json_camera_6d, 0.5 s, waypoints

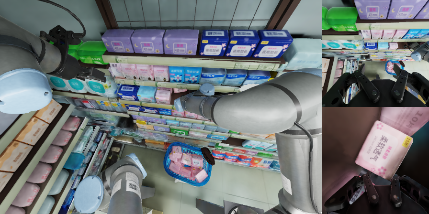R 193 -197 943, -26 -72 65, -56 -43 -71, 58. L -261 -110 507, 19 9 98, 97 12 -20, 88. Camera 764, -10 -55 -83
{"right": {"position": [0.193, -0.197, 0.943], "rotation": [-0.785, 0.547, 0.290, -0.561, -0.432, -0.706], "gripper": 0.058}, "left": {"position": [-0.261, -0.110, 0.507], "rotation": [0.133, -0.989, 0.063, 0.974, 0.118, -0.195], "gripper": 0.088}}

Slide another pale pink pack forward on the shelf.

{"right": {"position": [0.192, -0.187, 0.937], "rotation": [-0.763, 0.587, 0.270, -0.566, -0.407, -0.717], "gripper": 0.058}, "left": {"position": [-0.261, -0.110, 0.507], "rotation": [0.133, -0.989, 0.063, 0.974, 0.118, -0.195], "gripper": 0.088}}
